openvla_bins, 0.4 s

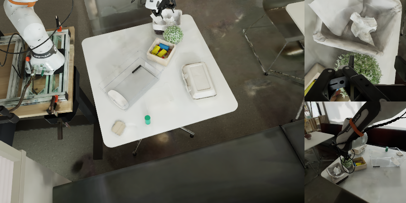R 90 -513 1410, 34 26 90, 89 -39 -23, 67. Camera 1200, -2 -45 -89

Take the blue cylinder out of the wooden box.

119 148 99 138 128 151 228
